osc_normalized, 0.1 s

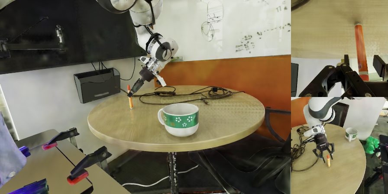R 572 208 82, -53 50 -69, -71 -71 3, 48. Camera 49 -448 275, 67 70 -25, 70 -71 -11

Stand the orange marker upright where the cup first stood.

[0.011, -0.012, 0.015, 0.000, 0.000, 0.000, -0.10]
